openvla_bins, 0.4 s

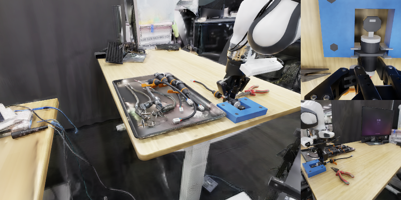R 308 -2 659, 2 85 53, -94 20 -29, 27. Camera 346, -3 -88 -48

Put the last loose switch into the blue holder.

128 128 128 128 128 128 0
